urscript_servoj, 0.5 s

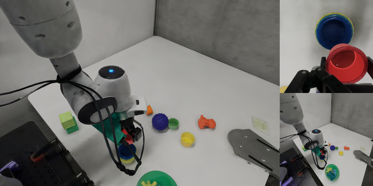R joints -10 23 -2 -149 -1 178 -13, 441 -90 116, 11 -3 -99, -6 100 -4, 69. Camera 182 -392 731, 53 50 -69, 69 -72 1
servoj([-0.1733, 0.4021, -0.0265, -2.6039, -0.0184, 3.1147, -0.2292])
rq_move(55)

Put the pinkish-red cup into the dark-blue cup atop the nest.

servoj([-0.2261, 0.3733, -0.0344, -2.7081, -0.0410, 3.2175, -0.2758])
rq_move(172)
